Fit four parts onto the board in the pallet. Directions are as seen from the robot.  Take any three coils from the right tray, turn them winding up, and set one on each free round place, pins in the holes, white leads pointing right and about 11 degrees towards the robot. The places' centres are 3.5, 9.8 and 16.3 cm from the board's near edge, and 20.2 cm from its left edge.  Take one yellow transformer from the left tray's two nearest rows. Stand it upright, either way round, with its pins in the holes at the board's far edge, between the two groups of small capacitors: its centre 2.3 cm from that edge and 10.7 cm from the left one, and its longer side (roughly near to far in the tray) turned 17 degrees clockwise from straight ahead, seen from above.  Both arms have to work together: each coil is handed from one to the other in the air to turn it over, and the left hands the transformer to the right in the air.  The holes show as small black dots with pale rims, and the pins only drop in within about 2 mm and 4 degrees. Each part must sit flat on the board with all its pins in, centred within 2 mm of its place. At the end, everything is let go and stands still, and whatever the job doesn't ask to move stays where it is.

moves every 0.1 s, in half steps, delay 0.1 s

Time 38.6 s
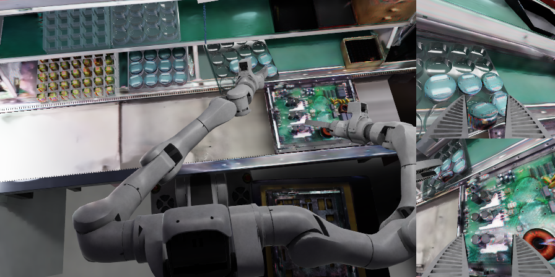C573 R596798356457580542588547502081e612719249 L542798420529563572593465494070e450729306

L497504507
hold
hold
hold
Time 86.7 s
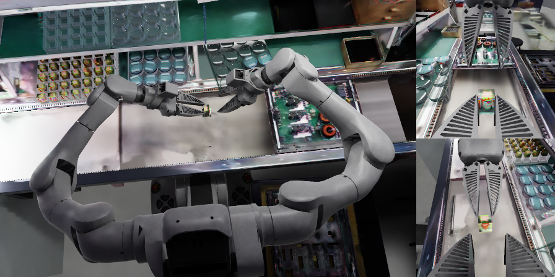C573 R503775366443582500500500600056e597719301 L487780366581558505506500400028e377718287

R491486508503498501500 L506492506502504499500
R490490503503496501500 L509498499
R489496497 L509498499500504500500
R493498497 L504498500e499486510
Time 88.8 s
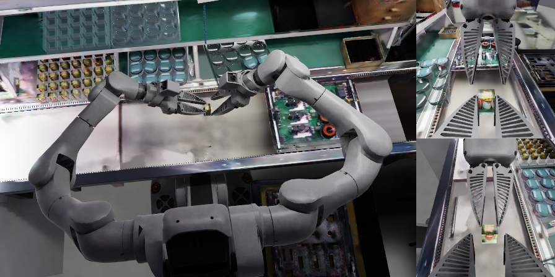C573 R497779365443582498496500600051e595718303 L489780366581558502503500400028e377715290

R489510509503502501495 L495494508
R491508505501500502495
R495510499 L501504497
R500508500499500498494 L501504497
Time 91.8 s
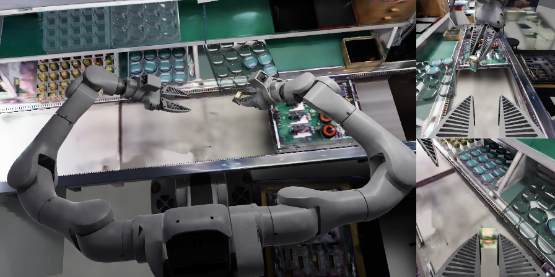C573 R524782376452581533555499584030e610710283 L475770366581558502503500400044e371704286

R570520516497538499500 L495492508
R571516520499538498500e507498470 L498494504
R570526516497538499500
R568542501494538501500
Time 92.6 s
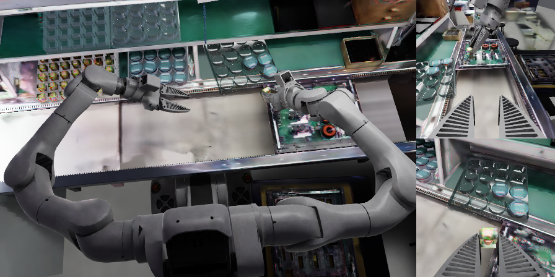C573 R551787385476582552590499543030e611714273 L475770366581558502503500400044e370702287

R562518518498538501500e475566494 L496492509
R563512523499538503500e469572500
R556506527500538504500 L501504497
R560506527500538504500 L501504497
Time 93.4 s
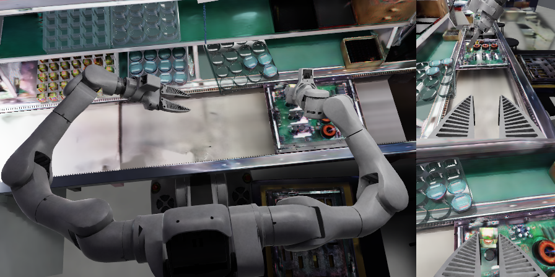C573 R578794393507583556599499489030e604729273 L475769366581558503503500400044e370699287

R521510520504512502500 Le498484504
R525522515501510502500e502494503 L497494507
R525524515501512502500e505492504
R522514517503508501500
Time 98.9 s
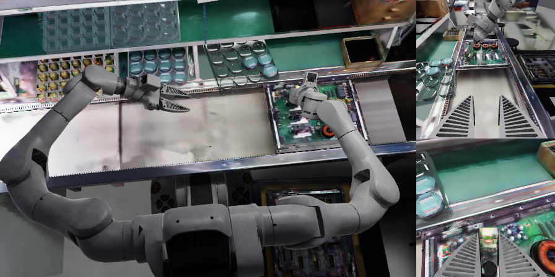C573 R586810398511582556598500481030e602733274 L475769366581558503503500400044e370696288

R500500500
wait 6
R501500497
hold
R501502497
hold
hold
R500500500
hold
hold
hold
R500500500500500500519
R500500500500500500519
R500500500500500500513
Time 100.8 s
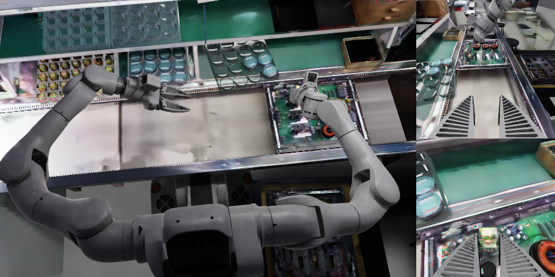C573 R586810398511582556598500481040e602733274 L475769366581558503503500400044e370696288

hold
hold
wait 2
R500492500
R500484500
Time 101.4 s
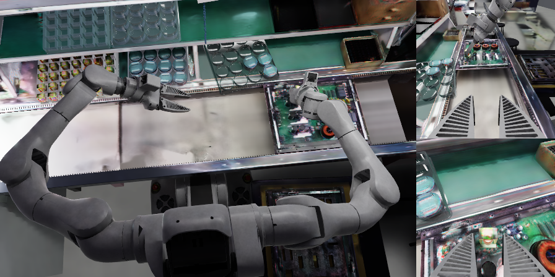C573 R586809398511582556598501481047e602732274 L475769366581558503503500400044e370696288

R503466498
R503454493
R516454476497498499520
R529458459495496499520
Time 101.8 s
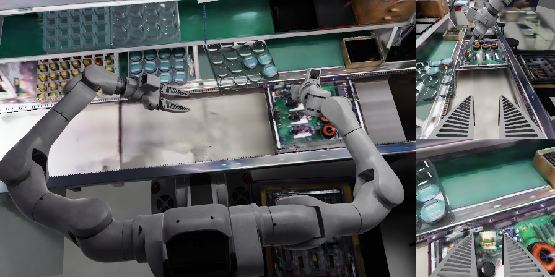C573 R587800397510582557598502480055e605728272 L475769366581558503503500400044e370696288

R539478441492494498540
R541498429492492498532e516488448
R537516426490494499518e502512452
R532516422488494500523
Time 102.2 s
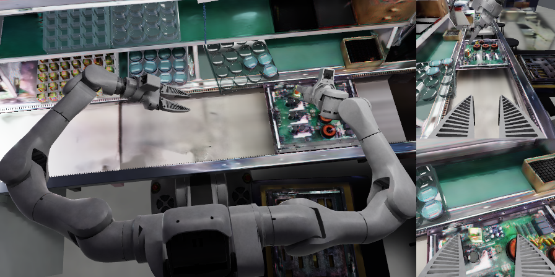C573 R595794388508583555599501484095e609723266 L475769366581558503503500400044e370696288

R535496430488494500520
R535496434490494499512
R536478432488494500507
R543456427488494500506
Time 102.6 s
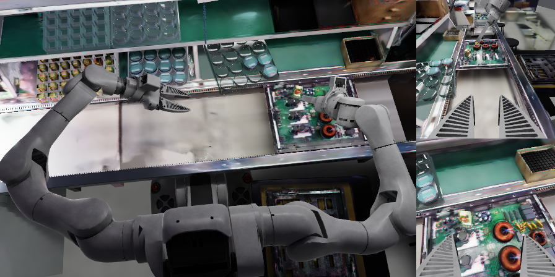C573 R601790378506586551599500488115e610723260 L475769366581558503503500400044e370696288

R541452433488494500500
R537458438488494500500e517460478
R525470457493496500500e518458480
R513492464493496500500
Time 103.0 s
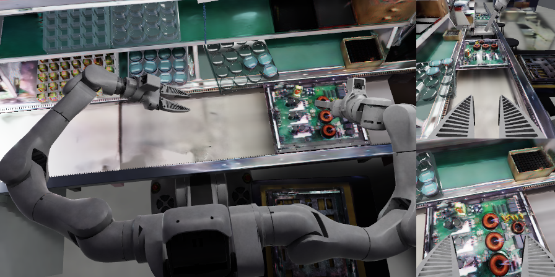C573 R609778367504588547600500492118e612718256 L475769366581558503503500400044e370696288

R505502478
R503500493
hold
hold
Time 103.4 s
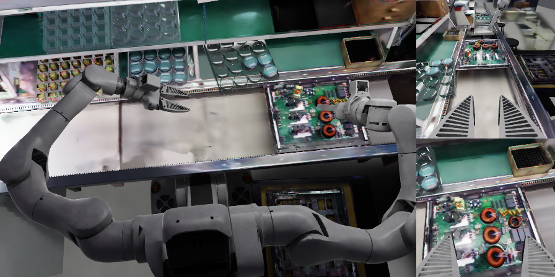C573 R610778364503589545600500493118e613716255 L475769366581558503503500400044e370696288

hold
R502508496
R503514493500496500500
R507532489499490498494
R508544486497488499494e503494477
R509556483498486501488e505486466
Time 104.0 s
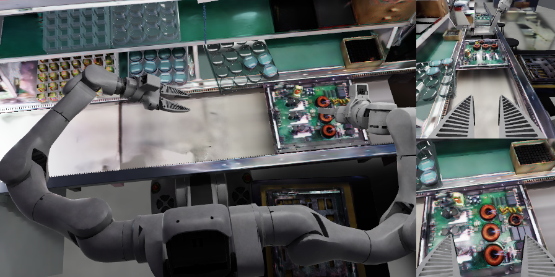C573 R611783362500589545600501498112e613717253 L475769366581558503503500400044e370696288

R513572476496482498488
R505548481497488499488
R503538486498492501488
R508542490500490500488e507478477
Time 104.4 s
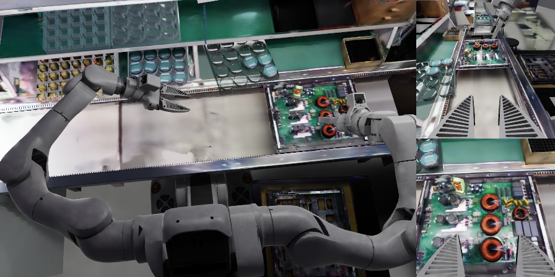C573 R612793359497590543600500507095e613716248 L475769366581558503503500400044e370696288

R509546488499490498488e507474477
R510530489498494497492
R508524490499494498488
R509522495500494500490
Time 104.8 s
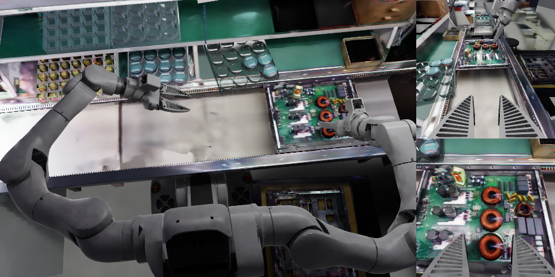C573 R613799357495591542599500513077e614713245 L475769366581558503503500400044e370696288

R508524493500494500495
R507518496
R505516497499496498500
R506512499
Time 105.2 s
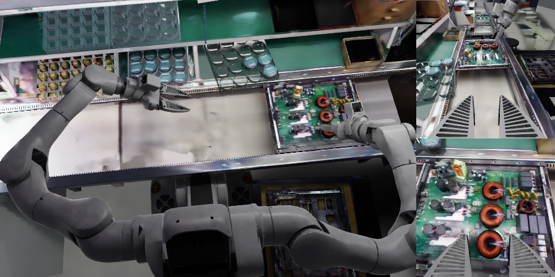C573 R614804355493591541599501516070e614712244 L475769366581558503503500400044e370696288

R504510500
R504510500502496499500
R506510499
R506510499
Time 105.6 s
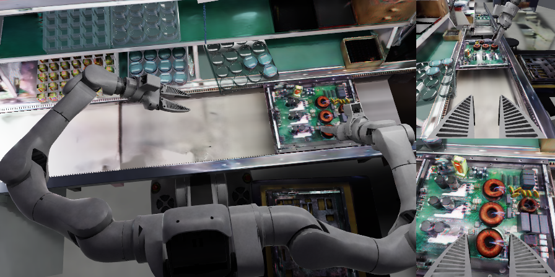C573 R614805355492591541598500518070e614712244 L475769366581558503503500400044e370696288

R504508500
R504502502
R504500502
R504500502
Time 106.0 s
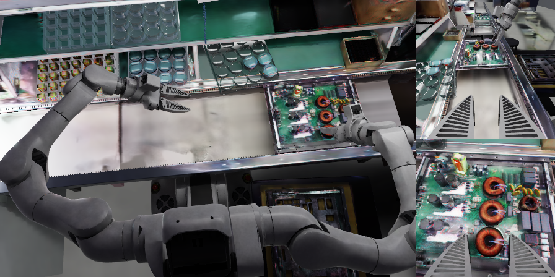C573 R615806355492591541598500518070e614712244 L475769366581558503503500400044e370696288

R504500502
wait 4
R500504500
R500508500
R501508502
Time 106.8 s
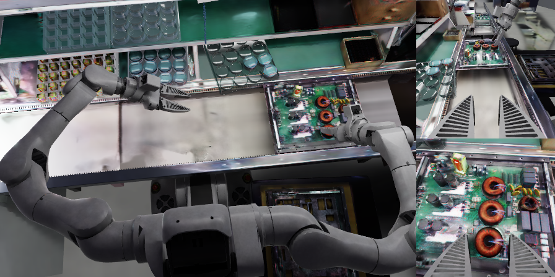C573 R615807355492591541598500519070e614712243 L475769366581558503503500400044e370696288

R502508503
R503508505
R501504506
R501504506500498500495
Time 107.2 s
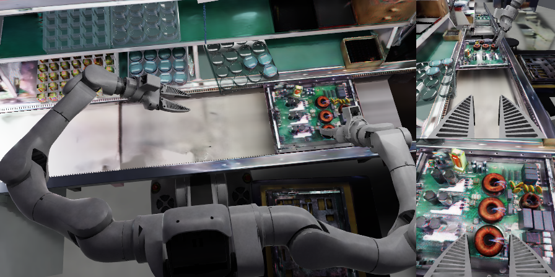C573 R615809354492591541598500518070e614713244 L475769366581558503503500400044e370696288

R500506504500498500495
R500506504e494516501
R500504504e494520501
R497500507
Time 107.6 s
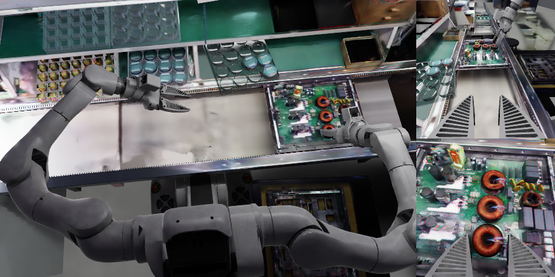C573 R616811355492591541598500519065e613714244 L475769366581558503503500400044e370696288

R496504505
R497508502
R499504505
R500502504
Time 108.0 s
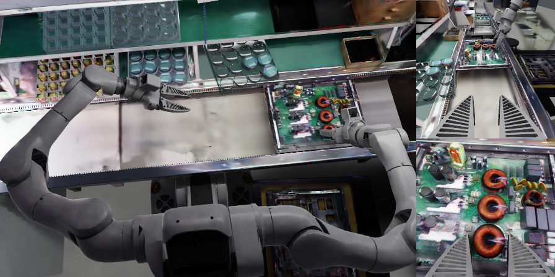C573 R615813354492591541598500519065e613715244 L475769366581558503503500400044e370696288

R500502504
R500504504
R501502506
R501500506e496514500
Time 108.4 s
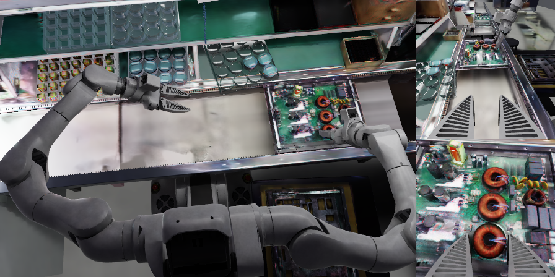C573 R615814354492591541598500519065e613716244 L475769366581558503503500400044e370696288

R501498506e496514500
R496496505
R497496502
hold
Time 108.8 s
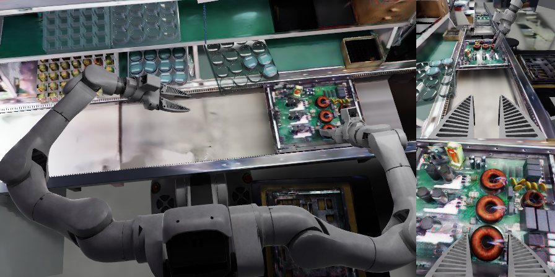C573 R616814355492591541598500519065e612717244 L475769366581558503503500400044e370696288

hold
hold
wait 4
R500500500500500500494
R500500500500500500494
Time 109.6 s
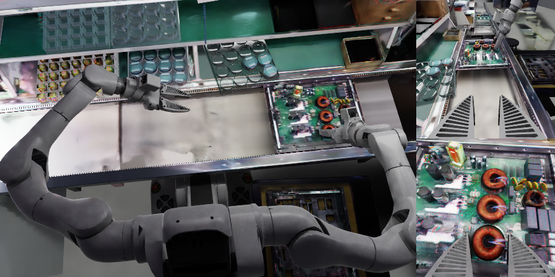C573 R615814355492591541598500519063e612717244 L475769366581558503503500400044e370696288

R500500500500500500488
R500500500500500500488
R500500500500500500488
R500500500500500500494
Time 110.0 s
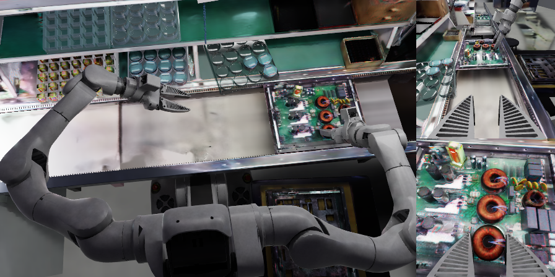C573 R615814355492591541598500519057e612717244 L475769366581558503503500400044e370696288

R500500500500500500494
R500500500500500500494
R500500500500500500504
R501500502
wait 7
R499500503
hold
hold
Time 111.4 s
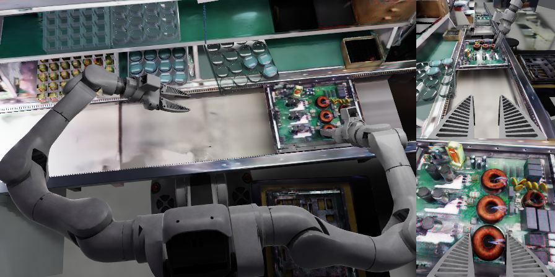C573 R615814355492591541598500519057e612717245 L475769366581558503503500400044e370696288

hold
R498500501
R499500503
R498500501
Re496510498
Re496510498
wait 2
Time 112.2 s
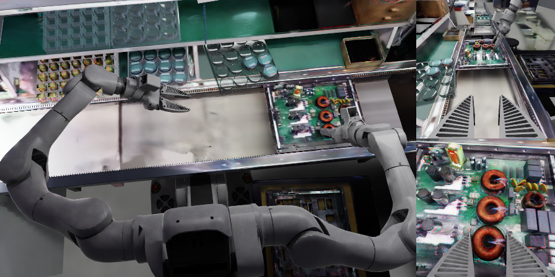C573 R615814356492591541598500519057e612718245 L475769366581558503503500400044e370696288

hold
R499502498
hold
hold
hold
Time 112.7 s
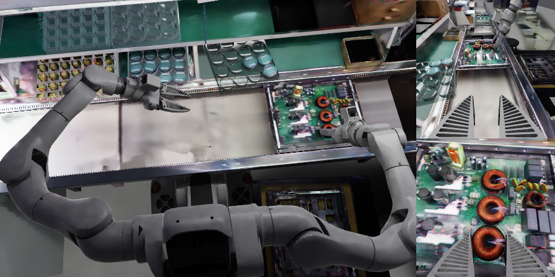C573 R615814356492591541598500519057e612718245 L475769366581558503503500400044e370696288

R502502499
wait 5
R500502500500500500514
R500502500500500500508
hold
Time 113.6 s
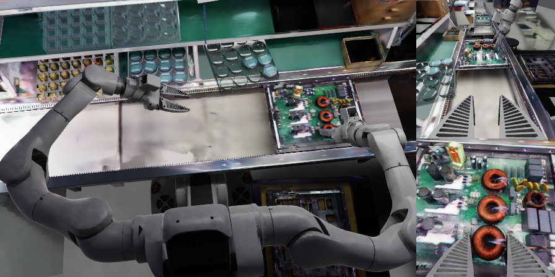C573 R615814356492591541598500520063e612718245 L475769366581558503503500400044e370696288

hold
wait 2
R501492502
R501484502
R498470497
